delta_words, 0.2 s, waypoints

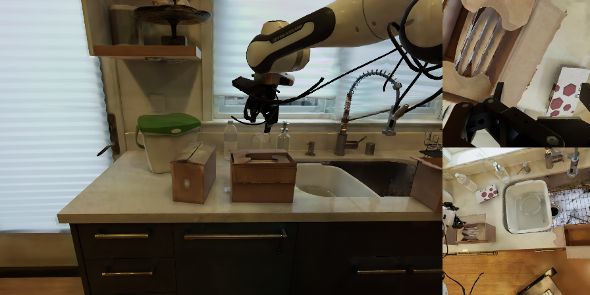R 141 198 860, -6 98 21, -43 -21 87, 88. Camera 434, 0 30 95, 100 0 0

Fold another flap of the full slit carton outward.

R left 8 up 15 near 27 tipnear 3 ccw 26 tipright 2 close 1
